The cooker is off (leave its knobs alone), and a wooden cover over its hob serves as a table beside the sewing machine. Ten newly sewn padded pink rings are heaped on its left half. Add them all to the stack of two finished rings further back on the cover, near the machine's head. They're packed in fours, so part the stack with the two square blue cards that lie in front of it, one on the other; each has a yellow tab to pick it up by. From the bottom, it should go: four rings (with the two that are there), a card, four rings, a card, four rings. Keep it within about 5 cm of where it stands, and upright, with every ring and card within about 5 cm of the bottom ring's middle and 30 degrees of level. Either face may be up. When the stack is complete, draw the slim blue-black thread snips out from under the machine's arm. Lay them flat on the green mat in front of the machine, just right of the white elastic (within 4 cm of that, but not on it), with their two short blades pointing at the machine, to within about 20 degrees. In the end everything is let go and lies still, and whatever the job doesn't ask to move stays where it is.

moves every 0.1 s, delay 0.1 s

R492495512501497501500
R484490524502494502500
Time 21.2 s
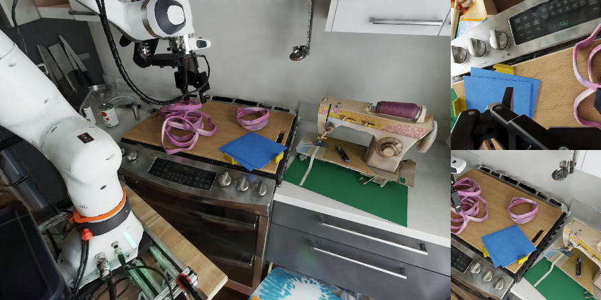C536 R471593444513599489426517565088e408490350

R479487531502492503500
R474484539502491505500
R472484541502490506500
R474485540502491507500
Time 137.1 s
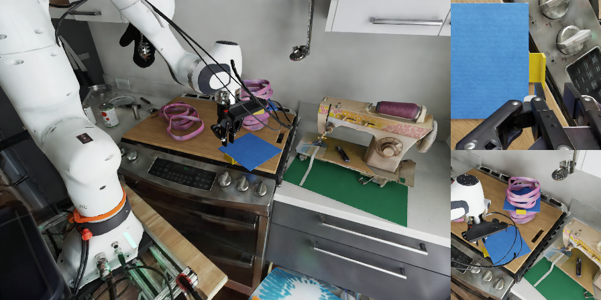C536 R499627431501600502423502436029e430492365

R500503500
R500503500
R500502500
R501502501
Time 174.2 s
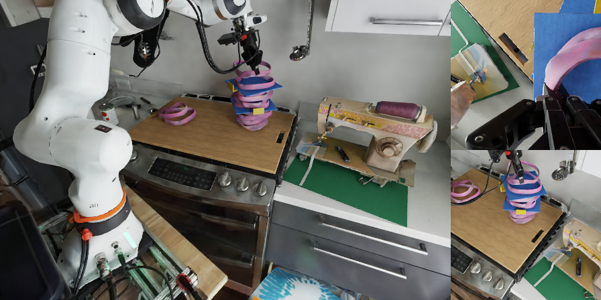C536 R531583496530595488458524587007e441515406

R502497498500503505494
R500497498500503505494
R498496499501502505494
R495496499501502505494e507500497
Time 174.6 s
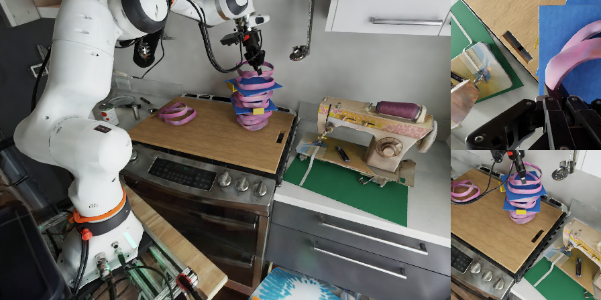C536 R534584496530594487459526588007e442517407

R493496499502501505494
R492495498502501505494
R493494497501501505494
R493494497501501504494
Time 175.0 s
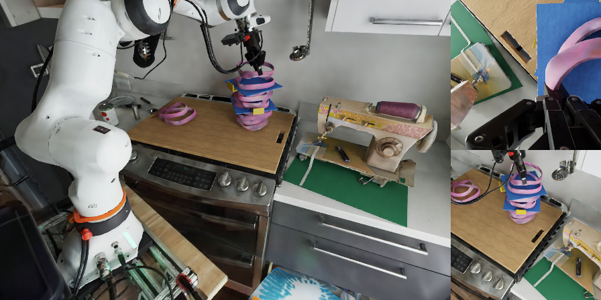C536 R534584496529595487460524588007e443517407

R493495498501500503494
R494497500
R494499499
R495499499
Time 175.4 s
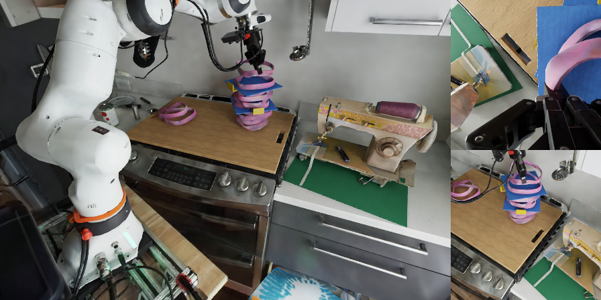C536 R533583496527595487460524588007e444517407

R496499498
R497500498
R498501498
R499502498
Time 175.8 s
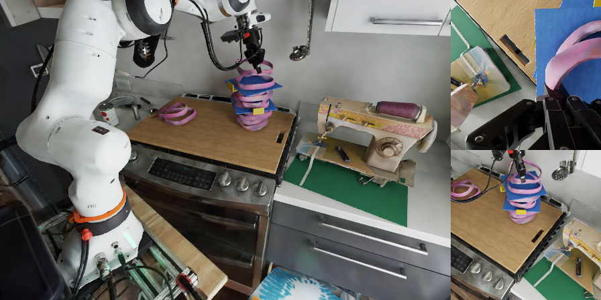C536 R532582496526596488460523589007e444517407

R499502498
R499502498
hold
hold
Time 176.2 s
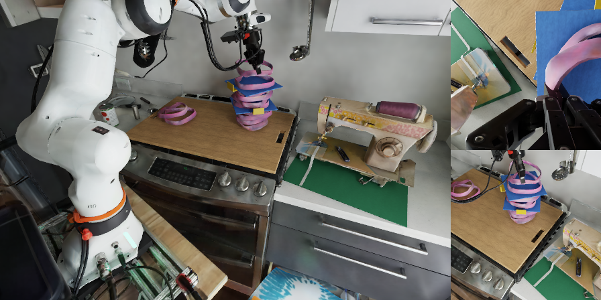C536 R532583496526596487460523589007e444517406

hold
R501500502
R501500502
R501500502
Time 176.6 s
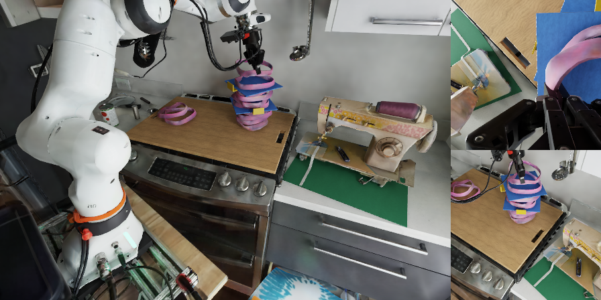C536 R532582495526596487460522589007e444516406

hold
hold
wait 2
R503508499499500497494
R505516499499501494493
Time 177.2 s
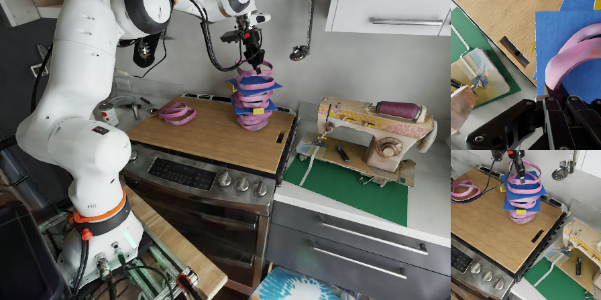C536 R532583496526596488459522589007e444516406

R505520497498501494493
R505520495498502494493
R505513493497503494493
R506508493497503494493
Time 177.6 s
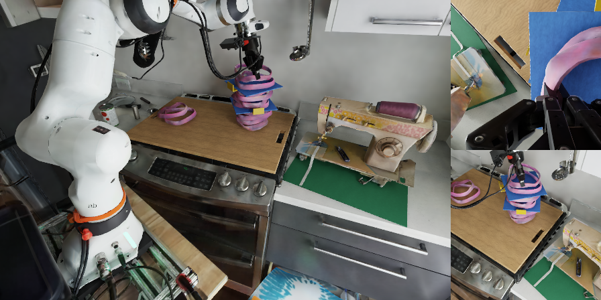C536 R532590497527596489458522588007e443516407

R506502493498503495493
R506498494498503495493
R506496494498503495493
R506495494498503495493
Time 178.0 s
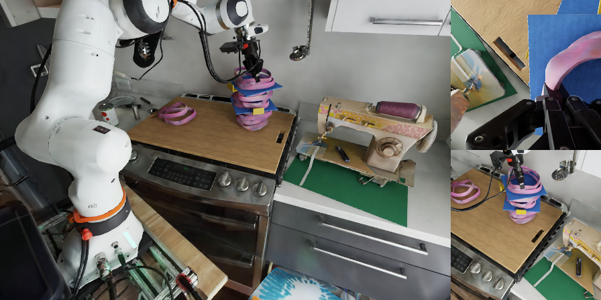C536 R532591497528595489458522588007e442516407

R506495494498503495493
R506495494498503495493
R504496495498502496493
R503498497499501498493
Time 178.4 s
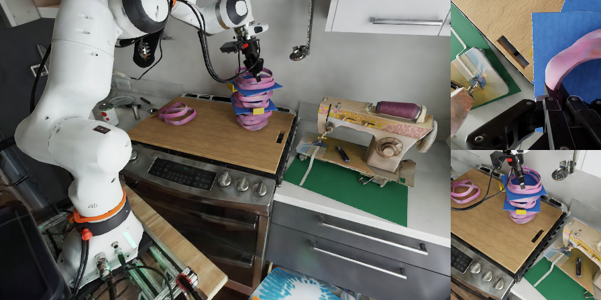C536 R533590496531594487461525589007e442516406

R502499498
hold
R501500500500500500521
R500500500500500500521
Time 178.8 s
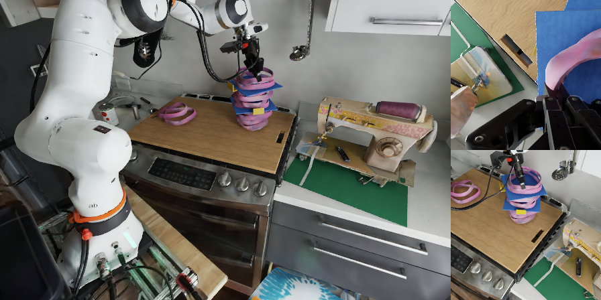C536 R533590495531594486461526589007e442516406

R500500501500500500521
R500500501500500500509
R496489503
R492477504
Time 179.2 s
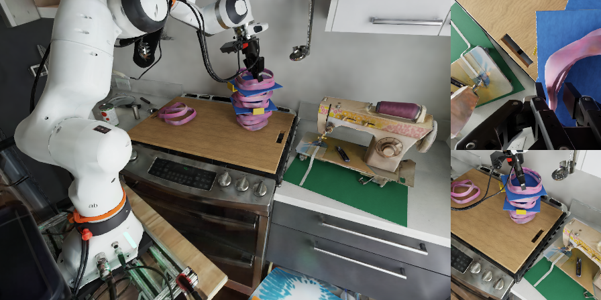C536 R533590495531594487461526589028e441515406

R477465509499496500500
R463457514498493501500
R453464515498490502500
R450474514498488502500
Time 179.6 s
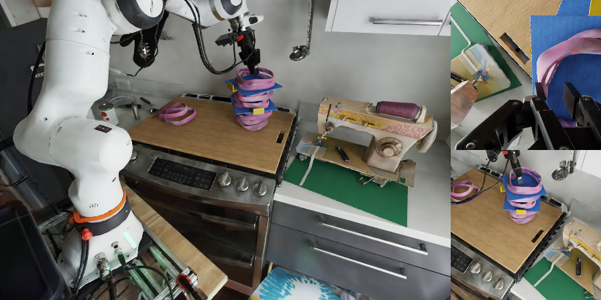C536 R525580498533594488458525587028e438512404

R451485511497486503500
R463494504496488503500
R463502501496488503500
R462507499496487503500
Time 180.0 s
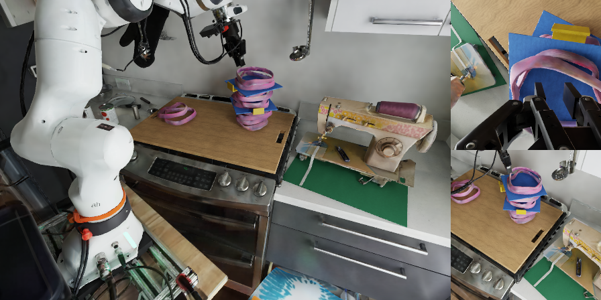C536 R512576503533594491449526582028e433508401

R456510500497485503500
R464508501498487502500
R464512502498487502500
R464515503498487502500
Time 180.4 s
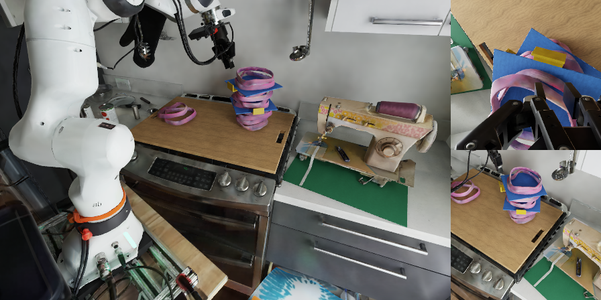C536 R500579504533594492441527576028e430505399

R461519505498486502500
R469516504498488502500
R469518505498488502500
R469519506498488502500
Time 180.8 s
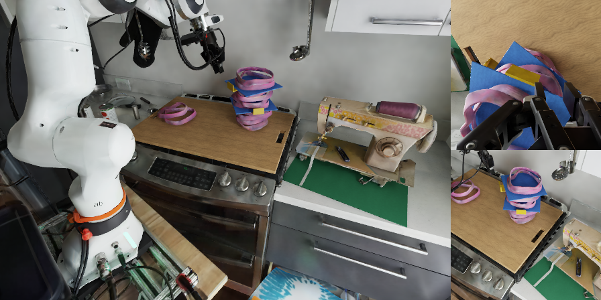C536 R488585506532595494432527568028e427504397

R466522507498487502500
R472518506499489502500
R472519507499488502500
R472520507499488501500
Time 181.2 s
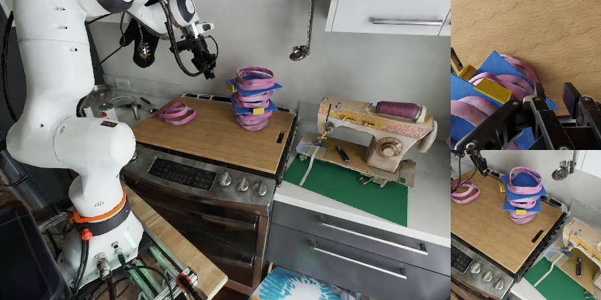C536 R478592508531595496427527562028e425503397

R469522508498487501500
R474518507498489501500
R473519508498489502500
R473521510498489502500
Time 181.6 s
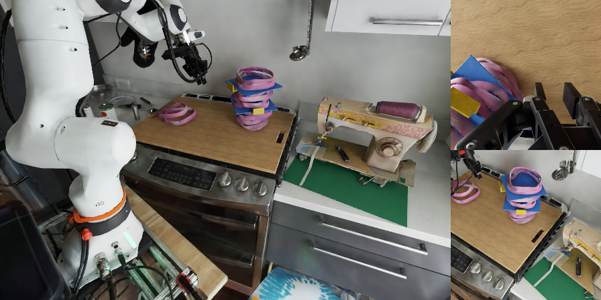C536 R467599510531595498420527554028e423503397

R471525512498488502500
R477522511499490501500
R477524513499489501500
R476527515498489501500
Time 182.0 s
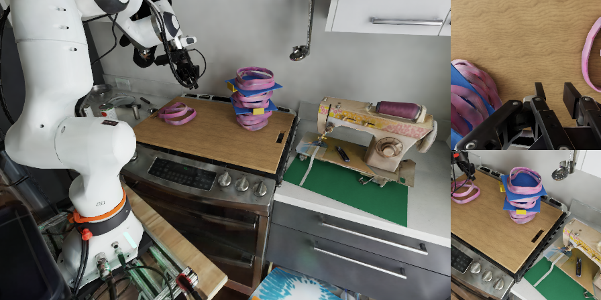C536 R459604511530596500416526547028e421504398

R474529517498488501500
R478527517498490500500
R481525517498491500500
R485522515498492501500
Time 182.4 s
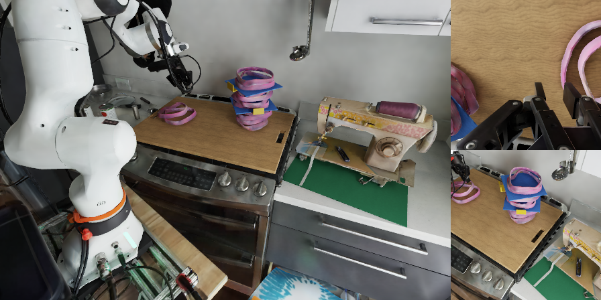C536 R449611513529596502412526539028e419505399

R488519515498493501500
R491517514499493501500
R493515513499494500500
R495513513499494500500
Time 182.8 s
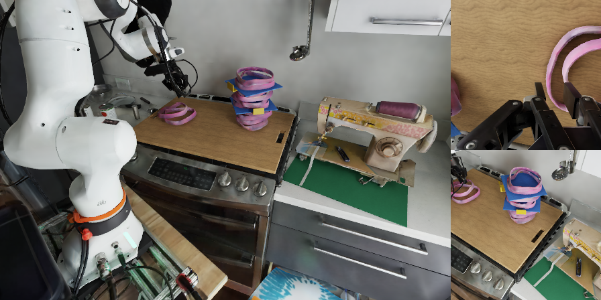C536 R444615515528596503410526535028e418506401

R497512511499495500500e505509512
R497512511499495501500e506509511
R498512511499496501500
R500512511499497501500
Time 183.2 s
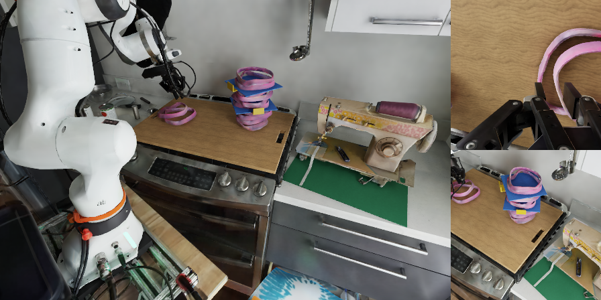C536 R441617515528596503409526531028e418507402

R502511511
R504509510
R505507510
R506506510
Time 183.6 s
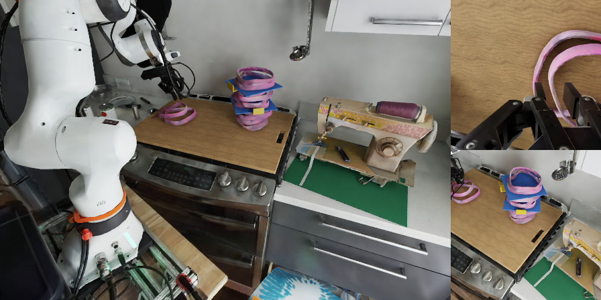C536 R440618515528596503408526530028e418507403

R507506510
R507506510
R506505510
R505504510
R502502508
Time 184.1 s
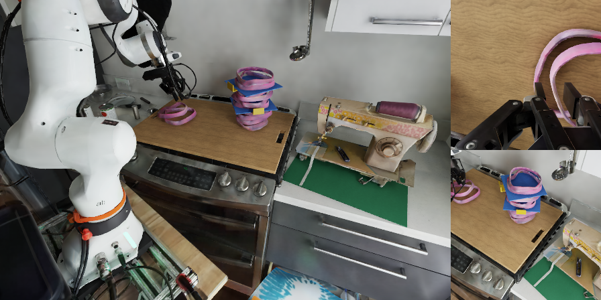C536 R441620517528596503408526529028e419508404

R500500505
R499499501
R499498499
R499498497
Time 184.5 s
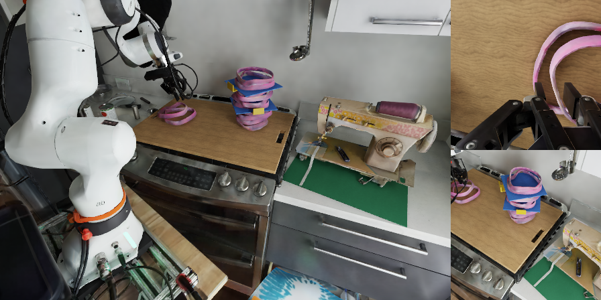C536 R441620519528596504408526529028e419510406

R499498496
R499498496
R499498496
R499498497
R499498498
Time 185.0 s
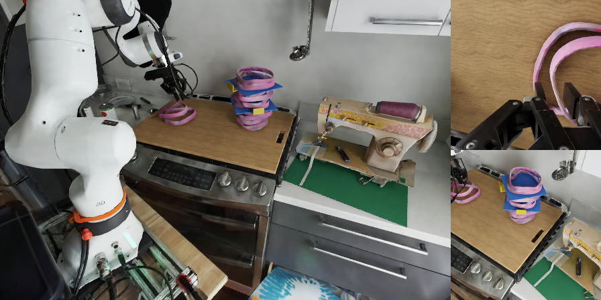C536 R441620518528596503408526529028e419510406

R499498498
R499498498
R498512503500500500507
R496526508500500501507
R496526508500500501506
R498535510
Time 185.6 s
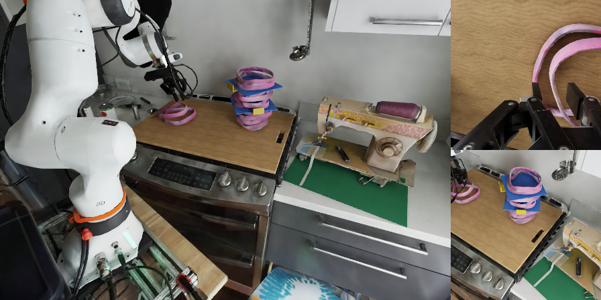C536 R441623518528596502408526528035e419511407

R500539513
R502539514
R505539513503502500500
R508534512503502500500
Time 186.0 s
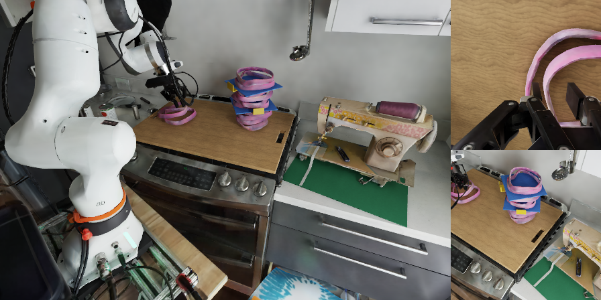C536 R440632519527596502407525527035e419514410

R510529511503502499500
R509522510503503499500
R508517510503502499500
R506512507503502499500
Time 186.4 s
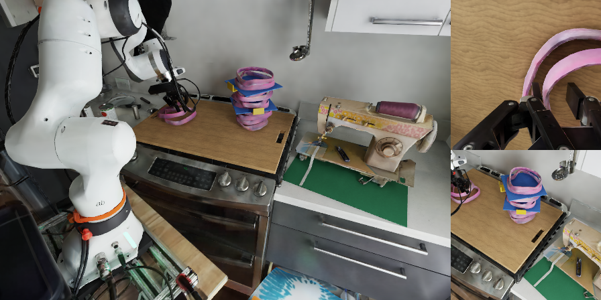C536 R441638519526596502407525527035e420517413

R505509504503502499500
R504508504503502499490
R504508504503502499490
R504508503502502499491
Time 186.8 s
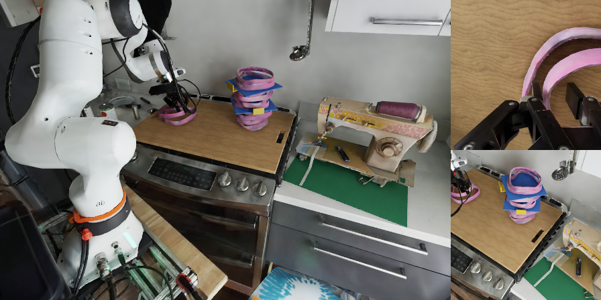C536 R442639520526596502407525527025e420518413

R504508503502503499500
R504508503502503499476
R504508503502503499476
R504507503502502499477
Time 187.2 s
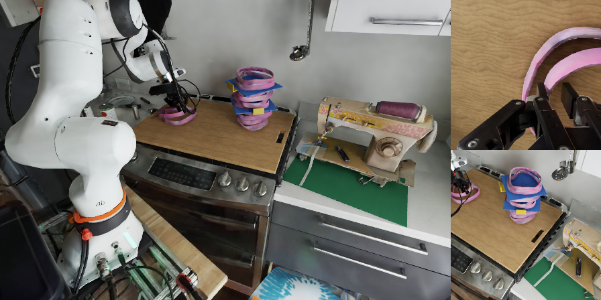C536 R442639520526596502407525528008e420518414

R503505503502501499493
R502503502
R501502501
R501491500
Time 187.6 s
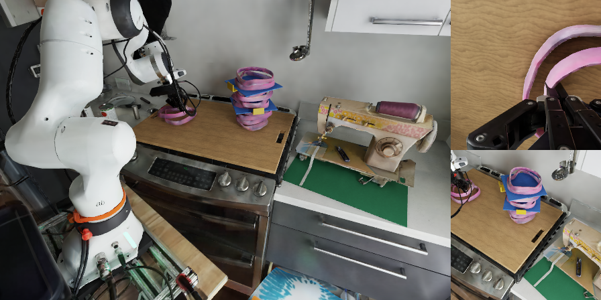C536 R442640521527596504408525529005e420518414

R500480499
R507464498501504500496
R513447496501509500496
R523432490501516500496
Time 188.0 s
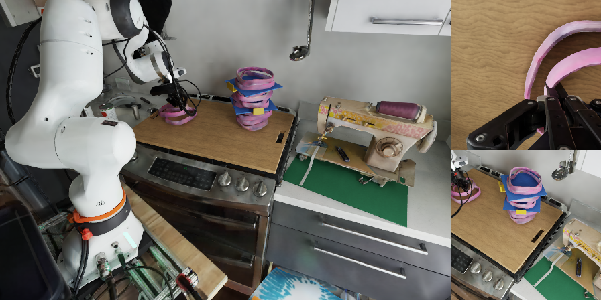C536 R446634522529596504410525535005e420516412

R529423485501521501496
R532423481502524503496
R532426479503526504496
R531432478503527506496
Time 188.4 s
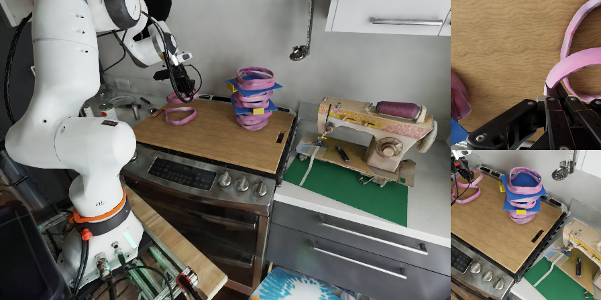C536 R459613519532595501421526556005e422511406

R529437478503527506496
R527439479503527506496
R526441479503527506496
R525443480504527507496
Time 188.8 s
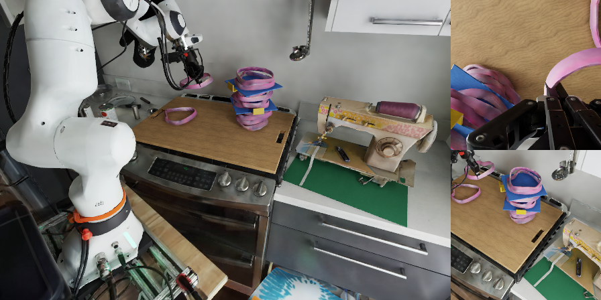C536 R471598515532595497438523575005e424507402

R525444481504526507496
R526450482504526507496
R526455482504526507496
R525463483504526507496
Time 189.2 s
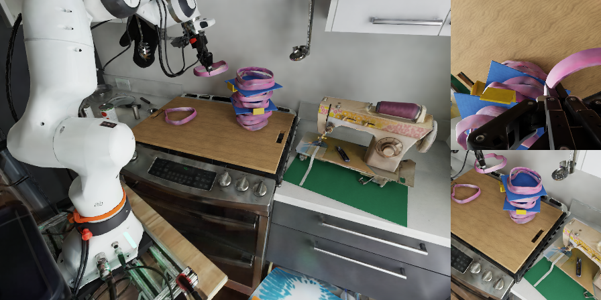C536 R484584510530595493462519590005e427506400

R525470485505526507496
R512480491504518507496
R513486493503517507496
R516490493503519507496
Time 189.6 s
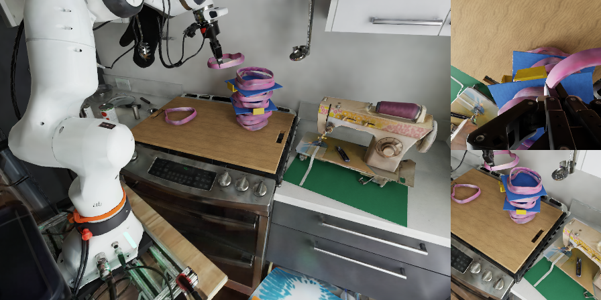C536 R496576504527596490487514598005e430507400

R523493492504523507496
R529494492505525507496
R528497493505524507496
R523499495504521506496
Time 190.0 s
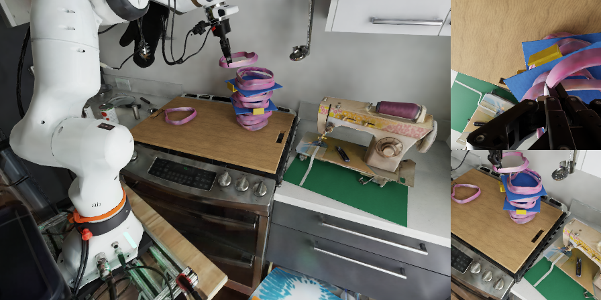C536 R507576501524596488510510599005e433509402

R516500498504517506496
R504499502503510506496
R500499503503508506496
R498498502503507507496
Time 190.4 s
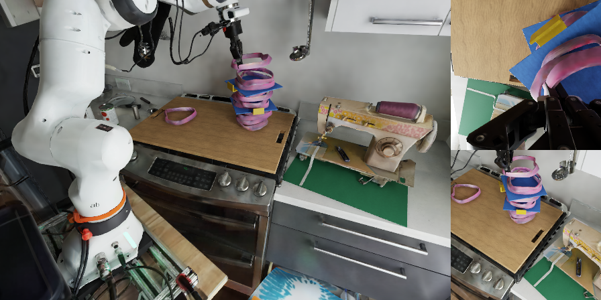C536 R515577499523597487525507597005e437511404

R498498501503507507496
R498498501502506507496
R498498502502505506496
R496498503502505506496
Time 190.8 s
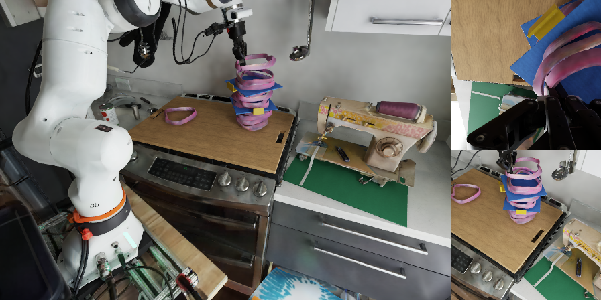C536 R518577497521597487532506594005e438513405

R496498503503505506496
R495498503503505507496
R493497503503503507496
R491497504502501507496
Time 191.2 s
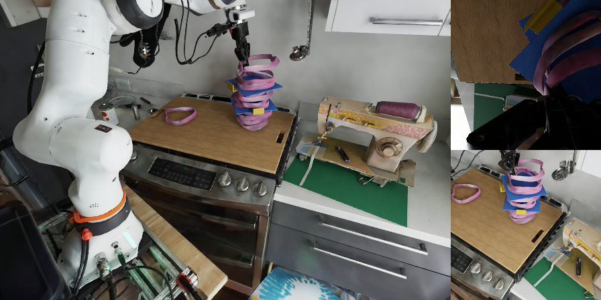C536 R520578497521597487538505592005e439514405

R489496505502500506496
R487496506502499506496
R486496506502499506496
R486496506502499506496
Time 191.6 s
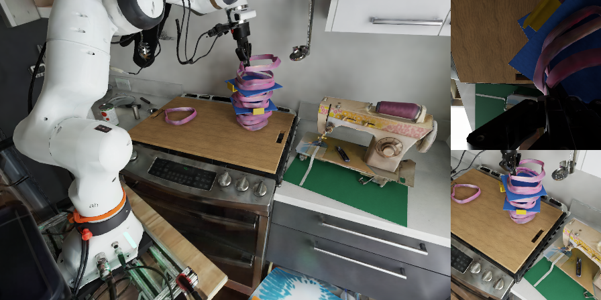C536 R520578497520597487539505592005e440514405

R489496504501498505496
R493497503500498504496
R497499502500498502496
hold
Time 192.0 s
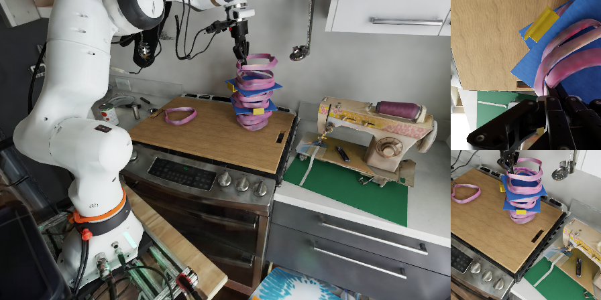C536 R517577498516598488539505592005e440514406

R502502500
R502501499
hold
hold
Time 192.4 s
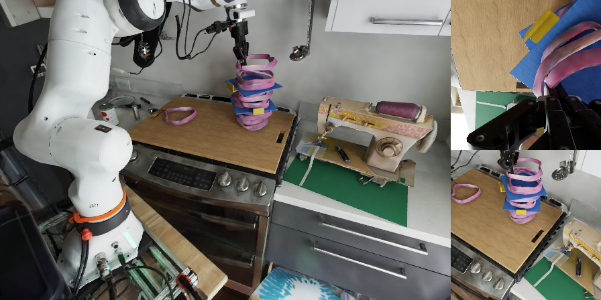C536 R518577498515598488538506593005e440515406

hold
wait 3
R501509499500495502496
R503517497499490503496
R503522497499490503496
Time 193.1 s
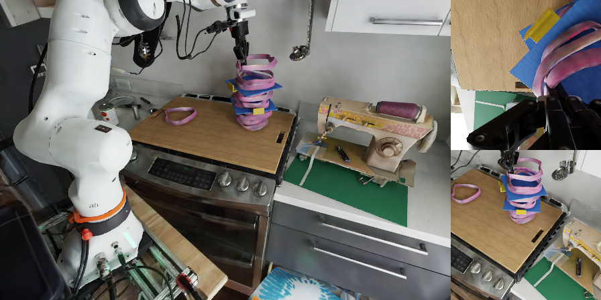C536 R518578498515598488534507594005e440515406

R502526497500492503496
R499523499500496502496
R496518499
R495511500
